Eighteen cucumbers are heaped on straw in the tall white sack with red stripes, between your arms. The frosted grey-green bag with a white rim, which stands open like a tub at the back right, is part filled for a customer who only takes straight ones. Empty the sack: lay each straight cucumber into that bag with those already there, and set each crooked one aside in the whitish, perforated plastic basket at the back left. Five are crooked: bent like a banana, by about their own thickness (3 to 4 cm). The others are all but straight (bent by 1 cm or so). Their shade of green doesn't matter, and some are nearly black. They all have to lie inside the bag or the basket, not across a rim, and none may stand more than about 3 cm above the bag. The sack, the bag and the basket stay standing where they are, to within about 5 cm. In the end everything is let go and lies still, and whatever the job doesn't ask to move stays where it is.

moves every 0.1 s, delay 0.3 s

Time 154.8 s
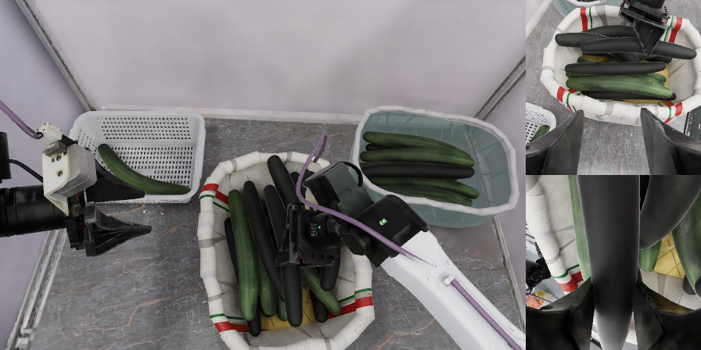C561 R513666297451586517587549506032 L461619302591531529531499405053

R501482505504502505490
R500482505504502505490
R498483503504501505490
R497485501503501505490
R498488499502500504490
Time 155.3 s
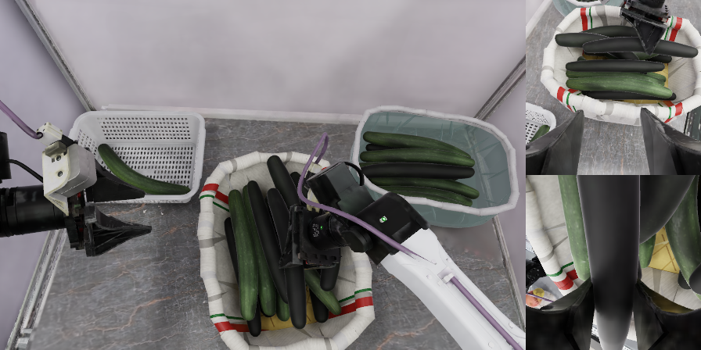C561 R515667297453587515588547504032 L461619302591531529531499405053

R498491499502500504490
R498494500
R497498501
R498501501
R498503501
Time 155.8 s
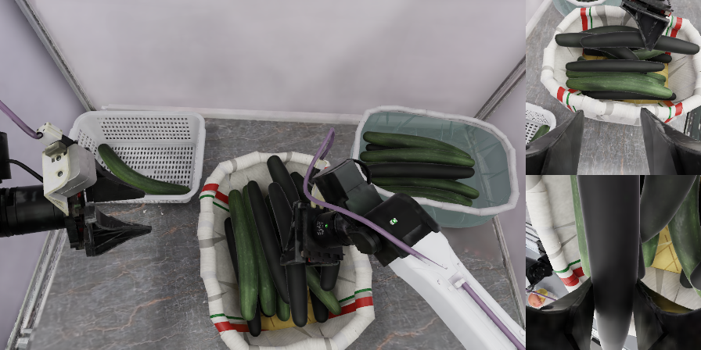C561 R515663297450585518586550505032 L461619302591531529531499405053

R499503501
R500504500
R500504500
R500504500
R501504499
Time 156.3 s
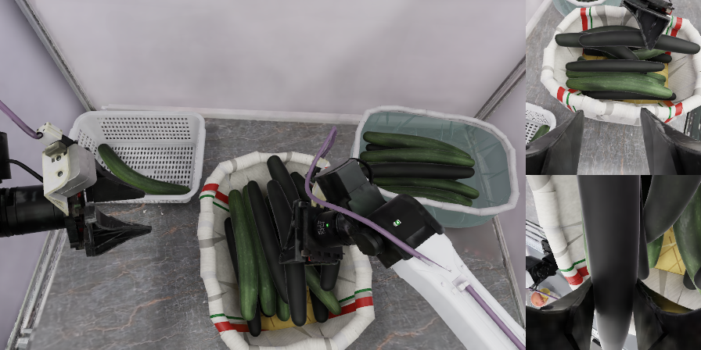C561 R514662297448583519585552506032 L461619302591531529531499405053

R501504499
R501504499
R511500504501496496490
R521496510504491493490
R533493516507487490490
R540491519510484489490
R537495513508485489490
R539499511507484487490
R541501512507484486490
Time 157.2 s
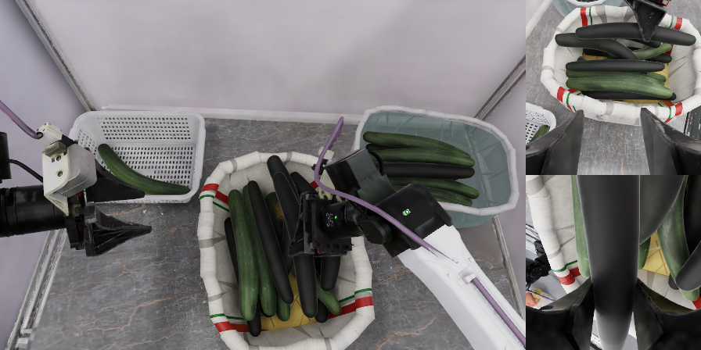C561 R521659303451584522587548513032 L461619302591531529531499405053

R544502515508484485490
R548504518508484484490
R549504518508484484490
R549504519508484483490
R538505512505486486490
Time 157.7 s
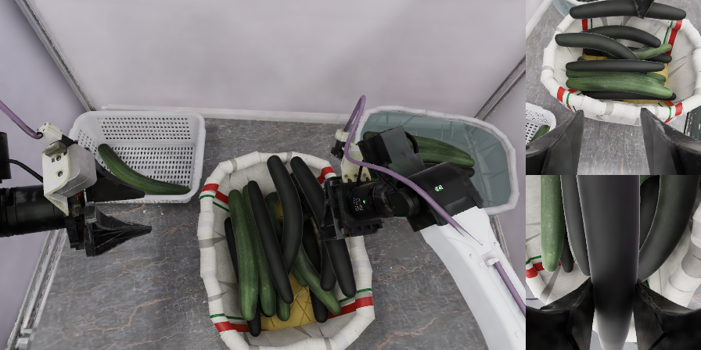C561 R535658309457587524589536529032 L461619302591531529531499405053

R538506512505486486490
R539506513505485486490
R545506518505484485490
R538505515504487486490
R538507515504486486490
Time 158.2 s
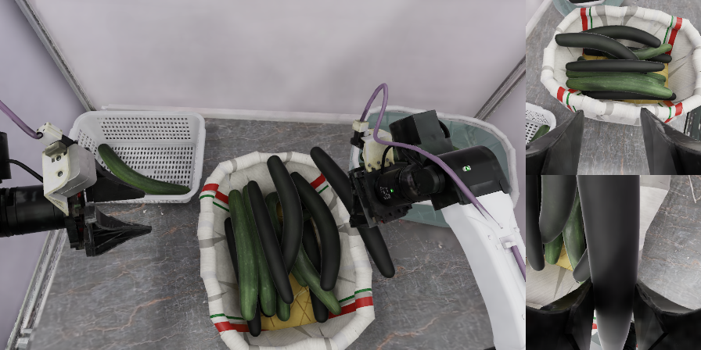C561 R549658316463589526587523544032 L461619302591531529531499405053

R538508514504485486490
R543508517504483486490
R537506514503487488490
R538508516503486487490
R537509515503485487490
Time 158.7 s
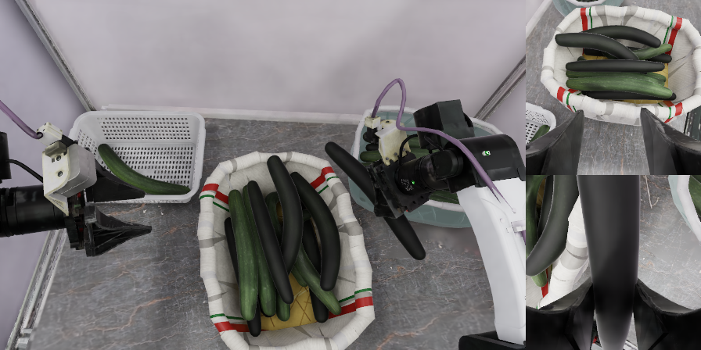C561 R562660323469591529582510556032 L461619302591531529531499405053

R541509519504483486490
R534508515503486488490
R536510517503485488490
R535511519503484488490
R538512524504482488490
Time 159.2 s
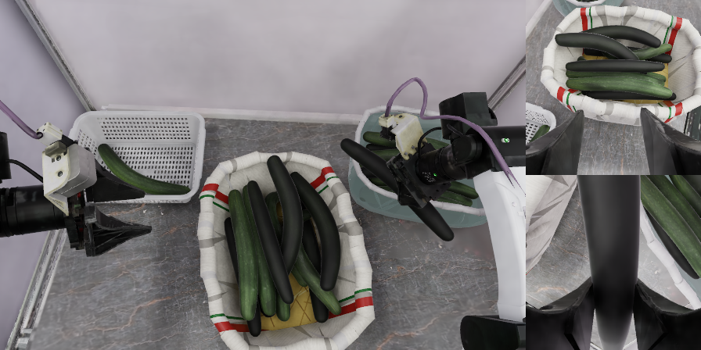C561 R576662330475592531575498566032 L461619302591531529531499405053

R532511519503485490490
R532514520503485490490
R531515521504483490490
R534517526505481489490
R528514522504484491490
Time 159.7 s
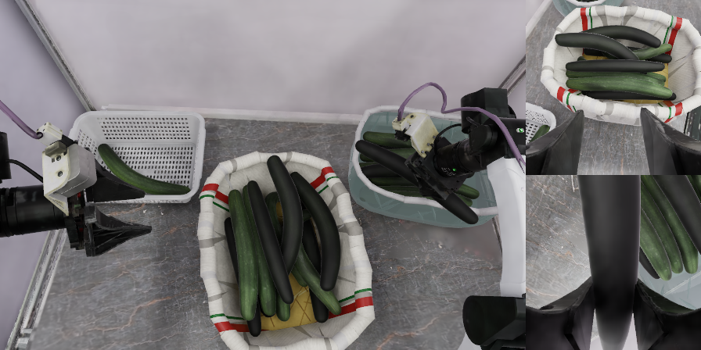C561 R589667337478592531563489577032 L461619302591531529531499405053

R526518523504483491490
R524520524504482492490
R524523526504480492490
R523531527503478493490
R520536528503477493490
